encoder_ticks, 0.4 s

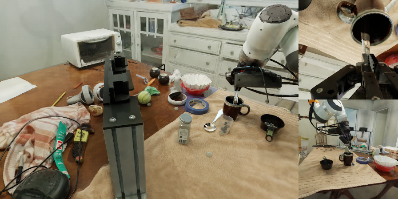R joints -7 -1 -19 -147 -63 155 99, 440 -247 136, 16 -47 -87, 94 35 -2, 8. Camera 391 529 499, 45 -73 -52, -86 -52 -1
1963,2033,1831,373,1336,3814,3177,8

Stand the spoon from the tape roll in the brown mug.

1960,2050,1830,377,1291,3836,3229,0
